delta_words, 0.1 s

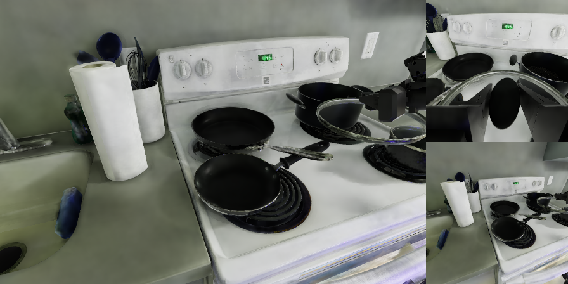R 360 194 497, -51 32 80, 84 0 54, 32. Camera 401, -1 53 85, 100 2 0

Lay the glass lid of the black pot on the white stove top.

R right 10 down 27 near 50 ccw 6 close 7
